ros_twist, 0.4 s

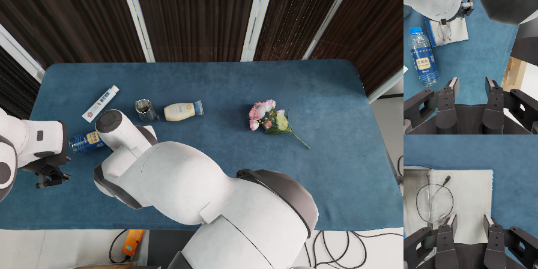R 464 204 27, 0 -1 -100, -92 -38 0, 40. L 368 337 274, 1 -1 -100, -98 -21 -1, 40. Camera 205 -24 867, 40 0 -92, 0 -100 0

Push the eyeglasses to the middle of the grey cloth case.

right_twist: {linear: {x: 0.048, y: 0.021, z: 0.001}, angular: {x: 0.00, y: 0.00, z: 0.00}}
right_gripper: {position: 0.040}
left_twist: {linear: {x: 0.000, y: 0.000, z: 0.000}, angular: {x: 0.00, y: 0.00, z: 0.00}}
left_gripper: {position: 0.040}
